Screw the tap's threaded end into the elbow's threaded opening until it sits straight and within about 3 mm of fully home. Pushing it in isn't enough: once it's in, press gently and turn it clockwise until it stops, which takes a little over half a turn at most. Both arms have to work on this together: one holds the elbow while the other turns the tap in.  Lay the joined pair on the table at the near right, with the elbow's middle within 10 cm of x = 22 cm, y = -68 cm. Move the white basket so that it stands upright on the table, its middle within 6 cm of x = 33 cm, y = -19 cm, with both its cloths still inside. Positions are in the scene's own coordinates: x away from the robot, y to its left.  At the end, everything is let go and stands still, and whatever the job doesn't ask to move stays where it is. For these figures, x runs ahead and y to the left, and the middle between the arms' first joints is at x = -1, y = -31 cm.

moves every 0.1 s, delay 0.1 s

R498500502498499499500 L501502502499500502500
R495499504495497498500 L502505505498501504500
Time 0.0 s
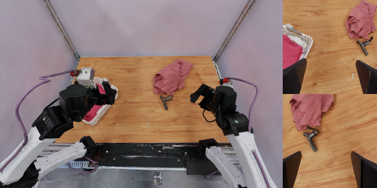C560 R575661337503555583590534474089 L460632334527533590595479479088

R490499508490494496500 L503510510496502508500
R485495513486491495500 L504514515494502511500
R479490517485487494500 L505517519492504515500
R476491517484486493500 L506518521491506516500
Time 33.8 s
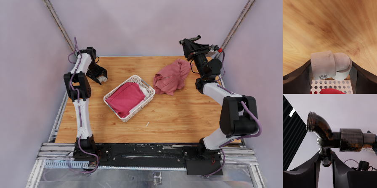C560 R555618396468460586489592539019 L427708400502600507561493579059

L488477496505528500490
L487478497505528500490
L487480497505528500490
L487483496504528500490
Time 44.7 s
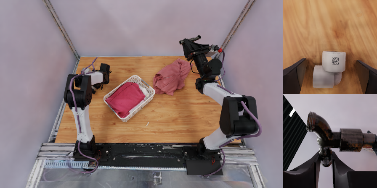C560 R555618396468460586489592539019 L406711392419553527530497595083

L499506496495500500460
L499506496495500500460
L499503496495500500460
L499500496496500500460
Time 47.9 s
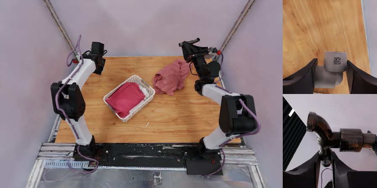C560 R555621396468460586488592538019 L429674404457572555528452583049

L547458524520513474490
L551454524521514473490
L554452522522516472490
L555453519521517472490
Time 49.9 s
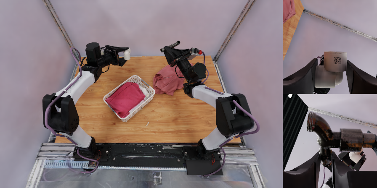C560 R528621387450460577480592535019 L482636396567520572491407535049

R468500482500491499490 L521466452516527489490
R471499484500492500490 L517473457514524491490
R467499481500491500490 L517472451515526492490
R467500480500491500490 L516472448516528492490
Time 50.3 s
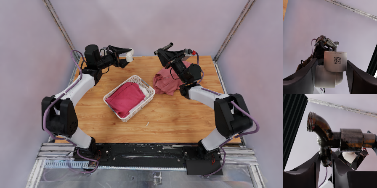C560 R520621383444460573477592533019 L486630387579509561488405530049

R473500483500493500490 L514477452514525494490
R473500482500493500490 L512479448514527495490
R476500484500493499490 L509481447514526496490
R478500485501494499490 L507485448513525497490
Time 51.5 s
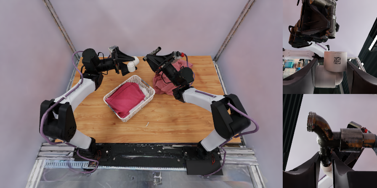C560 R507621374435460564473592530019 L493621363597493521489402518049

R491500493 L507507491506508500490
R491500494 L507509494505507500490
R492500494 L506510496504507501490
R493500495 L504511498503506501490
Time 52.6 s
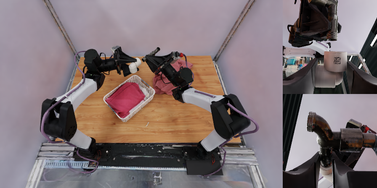C560 R506621373434460564473592529019 L495621361598492517489402516049

R494500496 L501506497503505500490
R496500498 L501504498503503500490
R498500499 L500501498503502500490
R498500499 L500499498
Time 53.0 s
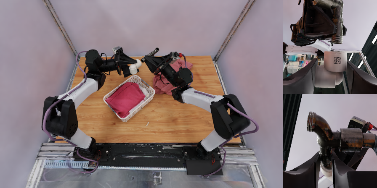C560 R505621372433460563473592529019 L495623361599492514490402516049

R498500499
hold
R498500499
R498500499
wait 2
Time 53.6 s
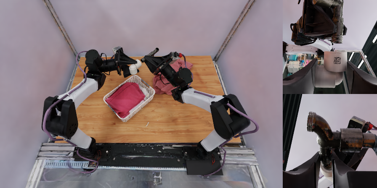C560 R504621372433460563472592529019 L495623360599492513490402516049

hold
hold
hold
R498500498 L500499499502500500490
R496499496500499500490 L500498498503501499490
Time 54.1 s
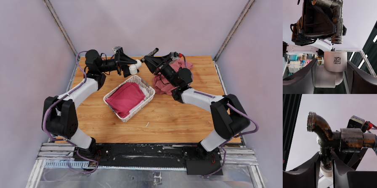C560 R504621372433460563472592529019 L495623360599492513490402514049

R494500495 L500498498
R494500495500498500490 L500498499
R497500497
hold
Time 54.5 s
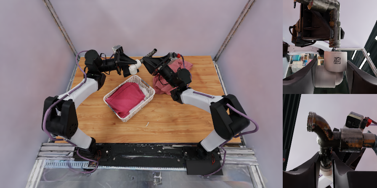C560 R502621370432460561472592528019 L495622360599491512490401511049

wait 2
R500500500
L500500501499499500490
R498500498
R496500496500499500490
R494500495
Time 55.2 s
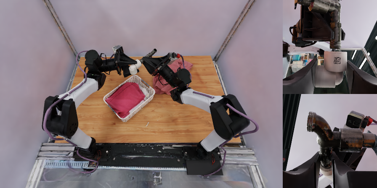C560 R502621370432460561472592528019 L495623360599491512490401511049

R494500494500498500490
R494500495
R493500493
R492500492500497500490
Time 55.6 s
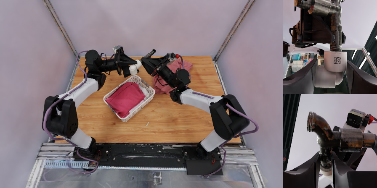C560 R501621369431460560471592528019 L495623359599491511490401511049

R492499492
R493499492
R492499491500497500490
R492499491500497500490
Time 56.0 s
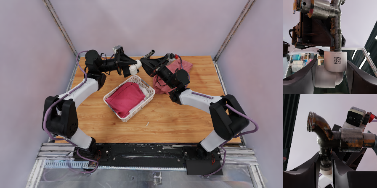C560 R500621368431460560471592527019 L495623360599491511490401511049

R500500500500500500490 L500500500500500500490
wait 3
R498500498499499497490
R496500497497499494490 L500500500501500501490
R494500495494498489490 L500500500503500503490
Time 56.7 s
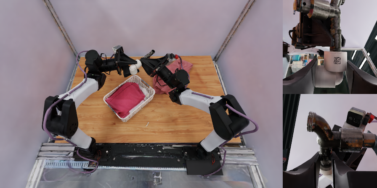C560 R500622369431461561471592527019 L495623360599491512490401512049

R493500494491498485490 L500499500505500504490
R493497492488498481490 L500497499508500505490
R492494490487497479490 L500494498510501505490
R492495490485496478490 L500494497511501506490
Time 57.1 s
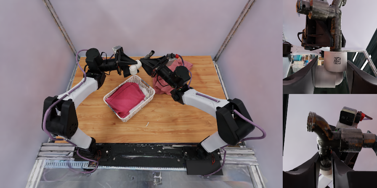C560 R499623369429475566482597517019 L495624361599495513493401511049

R493498490483496478490 L500496496511501507490
R494501489482495478490 L500499495511502508490
R495503488481495479490 L500501494511502509490
R496503487482496480490 L501501493511503510490
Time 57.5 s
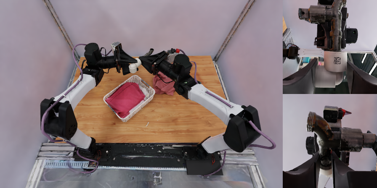C560 R499622370427499568500600502019 L495623362599500515499400503049

R497503485482496480490 L501501492511504510490
R497503486483496481490 L501502493512503511490
R496505488483496482490 L501504494512502511490
R497508489484497483490 L501506496512502512490
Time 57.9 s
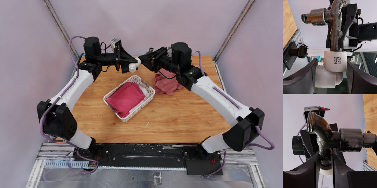C560 R499621369428522566517598486019 L495621361599507514508401493049

R497509489484497484490 L501508496512502513490
R498508489486497485490 L502507496513503514490
R499510489487498486490 L503509498513503514490
R500512490488498487490 L504512498512504514490
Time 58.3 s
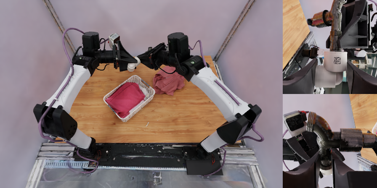C560 R498620369431538561528592474019 L494620361597518518521404481049

R501513490488498488490 L504513498511504513490
R500511490490498489490 L503511498511504512490
R500509491491498491490 L504509499511504511490
R501507491493499492490 L504507499511504510490
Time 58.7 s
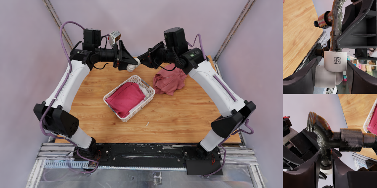C560 R498622368434550557536587466019 L493621361594528520533410472049

R501505492494499493490 L504506500511504510490
R501505492495499494490 L504505500511504509490
R501504493496499494490 L504504501511504509490
R500500500500500500490 L500500500500500500490
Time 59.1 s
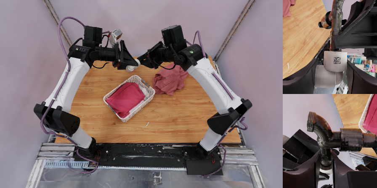C560 R498622368437555554540583462019 L493622360590536522542416465049

R500500500 L500500500500500500490
hold
L501498499
R501497498 L502497499500502497490
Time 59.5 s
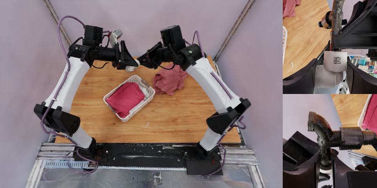C560 R497623368437556554541583462019 L493623361589539524546418465049

R501497498 L502497498500502497490
R501496498 L502496498500502497490
R502496497 L502496498500502497490
R502496497 L502496498500503497490
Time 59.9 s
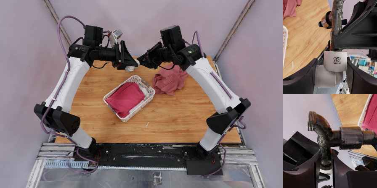C560 R497623368437556554541583462019 L492623361588540524546419465049

R504497500 L502496498500503497490
R505497502500501500490 L502496498500503497490
R505497502 L503496498500503497490
R508497504500502500490 L502496498500503497490
R510496506 L502496498500503497490
R510497506 L502496498500502497490
R511497507500503500490 L502496498500502497490
R512496508500503500490 L502496498500503497490
R512496508500503500490 L502496498500503497490
R514497510500504500490 L502496498500503497490
R516497512501505500490 L502496498500502497490
R500500500500500500490 L502496498500502497490
R500500500 L502497498500502497490
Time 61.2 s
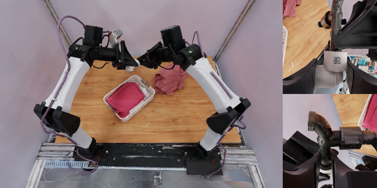C560 R497623368436556553540583462019 L493623361589539524546418465049

L502497498500502497490
R504500503 L502497498500502497490
R504500504 L502497498500502497522
R504501504 L502497499500502497522
R504501504 L502497499500502497521
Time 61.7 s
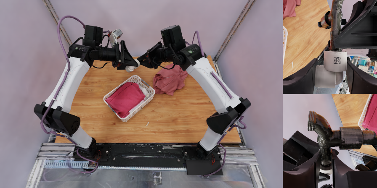C560 R497623368436556553540583462019 L493623361589539524546418465059

R504501504 L502498498500502498500
R504501504 L493494496500502498500
R504500504 L485490494500502498500
R511501509500504500490 L478488489501501500500
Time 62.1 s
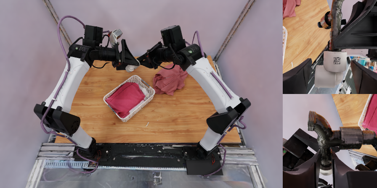C560 R497623368436556553540583462019 L492623360589539524546418466070

R517501515500506500490 L475484485504501501500
R526505520500507498490 L481485480508500505500
R532506524501507496490 L489486475510499508500
R534517521502504491490 L494488476511498509500
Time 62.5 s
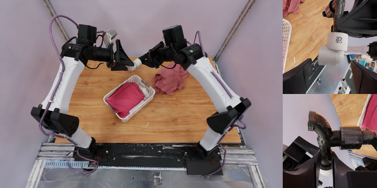C560 R500624371438556555539583460019 L486622358587542526549420467070

R533528515502501486490 L496492481512496510500
R528534510501498484490 L499496485510496509500
R529539506500497481490 L499501489509496509500
R531539504500496480490 L498505491507495509500
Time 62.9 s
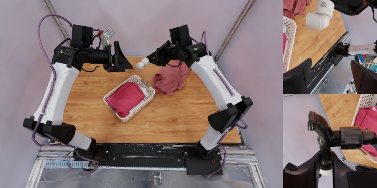C560 R510630377446561558546579460019 L485617352582546534556427461070

R533542504499495480490 L497507493506495509500
R536545503498495478490 L497507494506496509500
R539545502498494478490 L496505494506496508500
R538543501497494478490 L496505495505496507500
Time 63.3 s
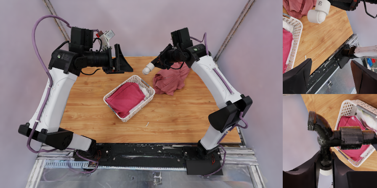C560 R517640378453568556560571464019 L485618349577549540563434459070

R539544497496493478490 L496505495505496507500
R540543495495492478490 L496504495505497506500
R540542493495492479490 L497504495504497506500
R542541491494491479490 L497504496504498505500
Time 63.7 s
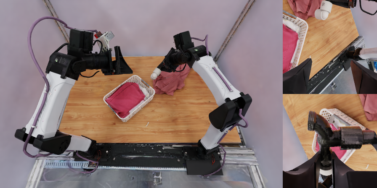C560 R526650379463576553573559467019 L484618348573551546568439459070

R543541490493491479490 L498504497503499504500
R541538489493491480490 L498505498502499504500
R542538486491490480490 L499504499502500503500
R543539483490489480490 L499504498502500503500
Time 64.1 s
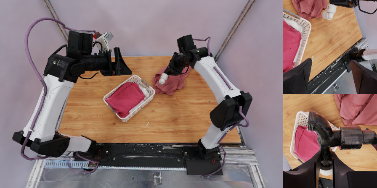C560 R537659378472582549584546471019 L483618347570552549571442460070

R541536482489489481490 L500504498502500503500
R543536479488488481490 L500503498502501503500
R545535477487487481490 L500503498502501502500
R542533476487488482490 L500503499
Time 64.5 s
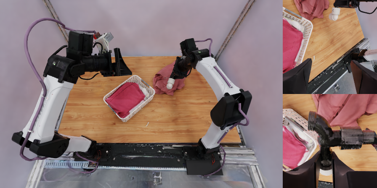C560 R546668376480588542592532478019 L482618346569553550572444460070

R544533473486487482490 L500503499
R544532471485486482490 L500502498502501502500
R541529471485487484490 L501502499
R541528468484486484490 L501502499
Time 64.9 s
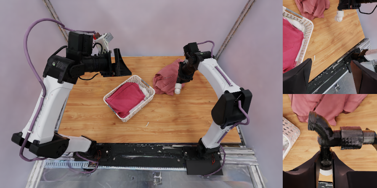C560 R557675372488593534598518486019 L482618346568553550573444460070

R543528465483485484490 L501502499
R539524466483487486490 L501502499
R541523463481486486490 L501502499
R542521462481484487490 L501502499
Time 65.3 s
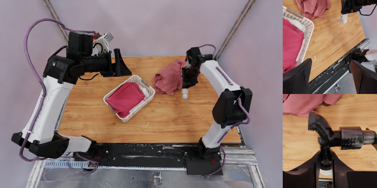C560 R566682367495597525600506497019 L482618346568553551573445460070

R538519463481486488490 L501502499
R539520458479484489490 L501502499
R540518456478483489490 L501502499
R534515459479485491490
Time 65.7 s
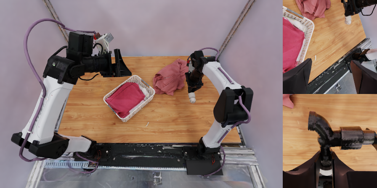C560 R576687362501599516600498509019 L482618346568553550573445459070

R535514455477484491490
R537512454476483491490
R531510457478486493490
R533511453476485493490
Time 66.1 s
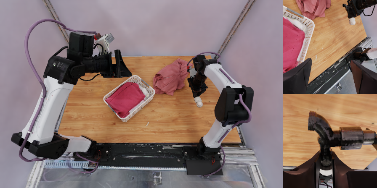C560 R583691356505600505597494523019 L482619346568554550573446459070

R533512452475483494490
R530522454476485495490
R524529457477487496490
R517533466482491496490
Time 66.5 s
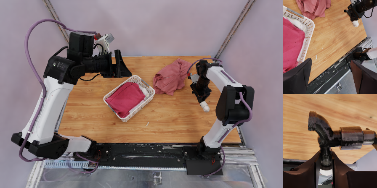C560 R591696348509599494593494536019 L482619346568554550573446459070

R511534476487494497490
R509528482490496497490
R507522485492498497490
R507518485492499497490
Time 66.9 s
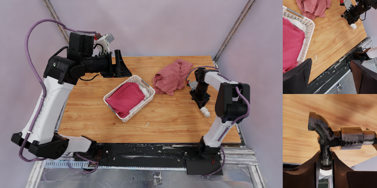C560 R593708345510599488591495541019 L482619346568554550573446458070

R507516483491499497490
R507516481491499498490
R506517479490499498490
R506514479490499498490
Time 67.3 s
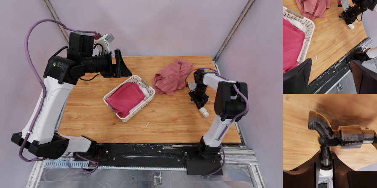C560 R593711346511599490591494541019 L482618346568553550573446458070

R504512479490499499490
R505507486490499499490
R506502492490499499490
R506502492490499499515
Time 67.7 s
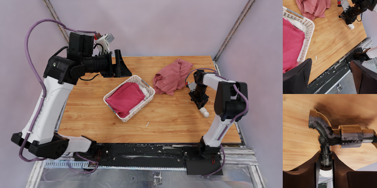C560 R594711346512599490591493541019 L482618346568553550573446458070

R505502491490499500515
R504502488491500500515
R503499487491500501500
R502497487492500500500
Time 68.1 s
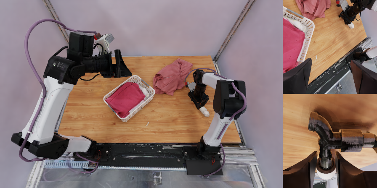C560 R594713348513598488590493542033 L482618346568553550573446458070

R502497487492500500500
R502497486491500500500
R503497486491500500500
R503497485491500501500
R501484487491500501500
R499472490491500500500
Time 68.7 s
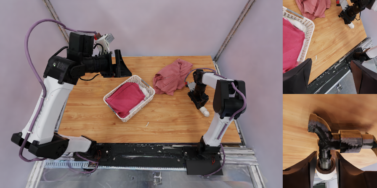C560 R594713348513598489590493542033 L482618346568553550573446458070

R498458491494500500500
R498449487496501500500
R498454481495500500500
R498449480499500499500
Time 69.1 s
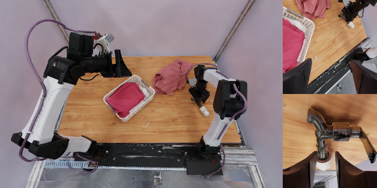C560 R595705352513599492590491542033 L482618346568553550573446458070

R498450481501500498500
R498453480502501498500
R498457481502501498500
R499465482500501498500
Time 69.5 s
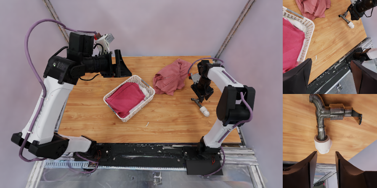C560 R594693351514599500590488541033 L482618346568553550573446458070

R500471482498501498500
R500476482497501498500
R500477482497501497500
R500478482497501497500
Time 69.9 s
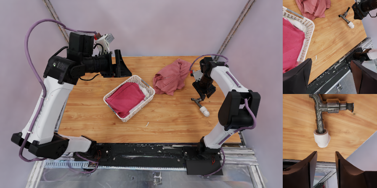C560 R594688351514599505590485540033 L482618346568553550573446458070

R500478483497501497500
R500478484497501498500
R501479484497501498500
R501481484497501498500
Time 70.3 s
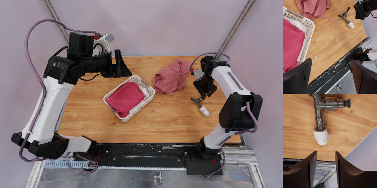C560 R594684351515599508590483540033 L482618346568553550573446458070

R501484483496501498500
R501487483495501498500
R501489483494501498500
R501489483494501498500
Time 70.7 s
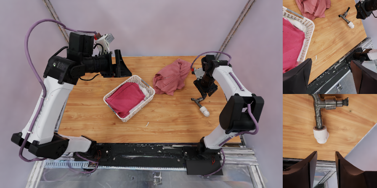C560 R594683351515598510590483540033 L482618346568553550573446458070

R501489484495501498500
R501490484495501498500
R501490484495501498500
R501490484495501498500
R501490484495501498500
R501490484495501498500
R500491485495501498500
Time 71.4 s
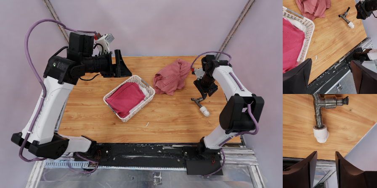C560 R594682351515598509590483540033 L482618346568553550573446458070

R500493487495500499500
R500496490496500499500
R500499491496500499500
R500500493497500500500
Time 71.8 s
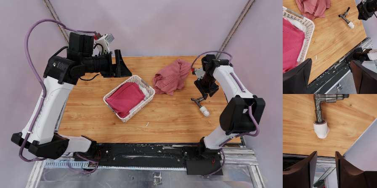C560 R594680349516598508590482540033 L482618346568553550573446458070

R500500493497500500500
R500500493497500500500
R500500493497500500500
R500500493497500500500
R500500493497500500500
R500500493497500500500
R500500494497500500500
R500501496
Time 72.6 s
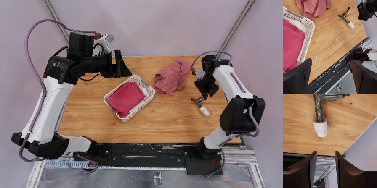C560 R594680348517598507590482540033 L482618346568553550573446458070

R500501497
hold
hold
hold
